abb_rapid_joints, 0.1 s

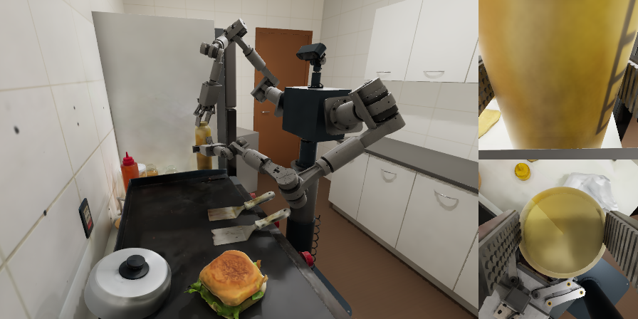R joints 43 76 -29 -72 124 82 115, 447 -194 435, 23 -28 -93, -78 -63 0, 58. L joints 26 92 -32 -76 -84 15 27, 446 -197 315, 10 -98 -18, -100 -10 0, 72. Camera 660 927 657, -32 -88 -34, -94 34 0
T_ROB_R: MoveAbsJ [43.4,76.2,-29.5,-72.2,123.6,81.7,114.9], vmax, fine, tool0;
T_ROB_R: g_MoveTo 58.0;
T_ROB_L: MoveAbsJ [26.2,92.2,-32.4,-76.0,-84.4,15.3,26.7], vmax, fine, tool0;
T_ROB_L: g_MoveTo 71.6;

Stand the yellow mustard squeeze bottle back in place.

T_ROB_R: g_MoveTo 42.6;
T_ROB_L: MoveAbsJ [26.1,92.1,-32.6,-76.1,-84.5,15.2,26.5], vmax, fine, tool0;
T_ROB_L: g_MoveTo 62.4;
